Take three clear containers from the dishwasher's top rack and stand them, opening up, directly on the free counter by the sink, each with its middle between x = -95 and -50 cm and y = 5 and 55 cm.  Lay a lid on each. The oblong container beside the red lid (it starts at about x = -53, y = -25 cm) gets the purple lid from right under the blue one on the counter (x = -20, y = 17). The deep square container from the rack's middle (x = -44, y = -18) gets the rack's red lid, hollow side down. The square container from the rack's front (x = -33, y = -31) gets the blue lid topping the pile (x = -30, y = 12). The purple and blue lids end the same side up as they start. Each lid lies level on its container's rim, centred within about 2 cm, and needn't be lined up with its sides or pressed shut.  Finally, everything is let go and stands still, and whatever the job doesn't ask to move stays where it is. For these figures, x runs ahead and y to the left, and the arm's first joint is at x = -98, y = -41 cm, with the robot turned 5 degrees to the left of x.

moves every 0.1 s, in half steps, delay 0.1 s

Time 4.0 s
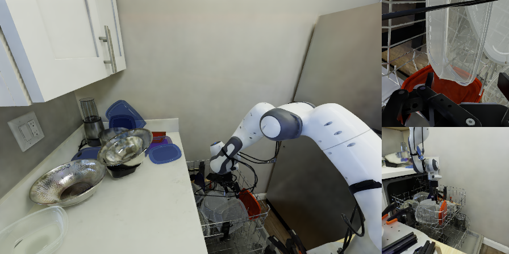C525 R567699424534590473453542578088e583550372

hold
R505508495
R510514491500502502500
R519530483499504506500
R526540478501506508500
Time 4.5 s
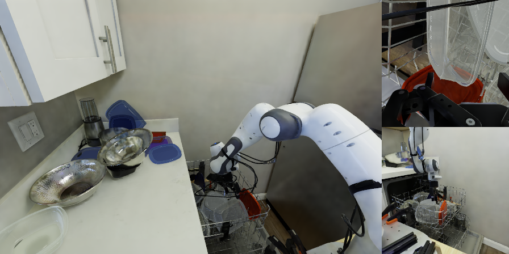C525 R568699423535590472453542577088e583550372

R527550474500506510500
R527554470500508512500
R521546473500506510500
R515538474500504510500
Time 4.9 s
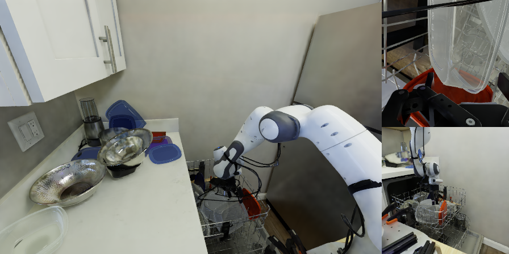C525 R573706420534589471454543578088e584553373

R505526481500504510500
R499516484502502511500
R496508489502502511500
R495504493503502509500
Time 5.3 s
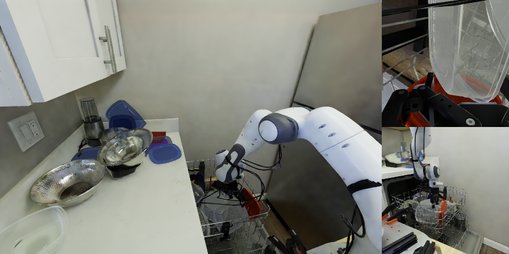C525 R575710418533590470454543578088e585555374

R495502493501504508460
R495502495501504508460
R495502495501504508460
R497500493501502508460
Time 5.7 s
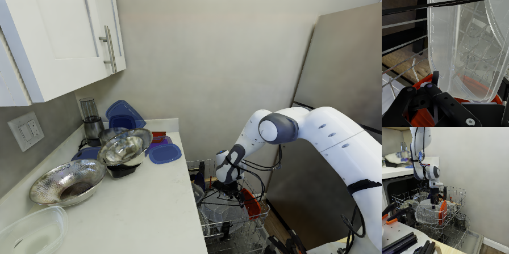C525 R575710418532590471455542579072e585555374

R497500493501500506460
R495500493501498506460
R495500495499498504460
R495500495
